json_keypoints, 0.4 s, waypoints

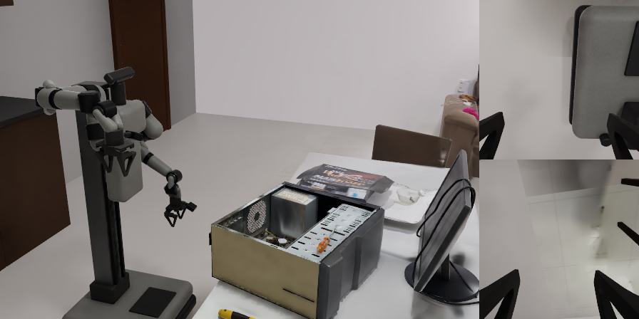R 330 -513 320, 0 0 -100, 98 -17 0, 63. L 119 298 -279, 1 0 -100, 0 -100 0, 89. Base. Camera 1141 -1749 879, -30 89 -34, 95 32 0
{"right": {"points": [329.9, -512.6, 440.2, 288.9, -505.7, 320.2, 370.3, -519.9, 320.1]}, "left": {"points": [117.8, 297.8, -158.7, 118.8, 243.1, -278.7, 118.9, 352.4, -278.7]}, "base": [0.0, 0.0, 0.000]}

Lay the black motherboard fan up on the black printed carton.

{"right": {"points": [329.9, -512.5, 440.1, 288.2, -505.5, 320.2, 371.0, -519.9, 320.0]}, "left": {"points": [117.9, 297.9, -158.7, 118.9, 243.1, -278.6, 119.0, 352.4, -278.7]}, "base": [19.7, 3.4, 0.006]}
